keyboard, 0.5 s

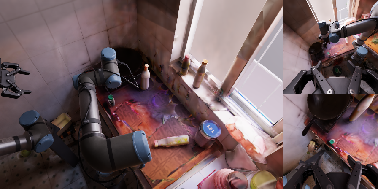R -205 979 741, -11 99 13, 96 14 -25, 87. L -483 668 522, 62 70 35, 25 24 -94, 88. Camera 1291, 0 82 57, 100 0 0

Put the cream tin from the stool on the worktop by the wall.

R> a26 f10 w10 k1 q1 j1 L> a12 r3 s20 i1 e5
